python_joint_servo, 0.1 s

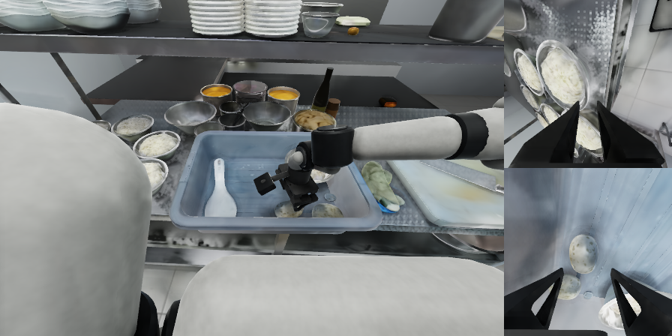R joints -72 46 -84 -132 -1 61 -61, 357 -56 86, 0 0 -100, 96 29 0, 75. L joints -51 114 -78 -120 -9 -5 -14, 342 435 98, 53 -1 -85, -85 3 -53, 28. Torso joints 629. Base. Camera 64 60 506, 70 0 -72, 1 -100 1
right.servo_j([-1.253, 0.798, -1.469, -2.312, -0.012, 1.063, -1.057])
right.gripper.move(0.075)
left.servo_j([-0.891, 1.989, -1.366, -2.095, -0.162, -0.082, -0.240])
left.gripper.move(0.028)
torso.move(0.629)
base.move(0.000, 0.000, 0.000)

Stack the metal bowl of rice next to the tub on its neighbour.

right.servo_j([-1.213, 0.802, -1.492, -2.313, -0.036, 1.052, -1.015])
left.servo_j([-0.861, 1.931, -1.359, -2.057, -0.162, -0.070, -0.206])
base.move(0.000, 0.000, -0.001)
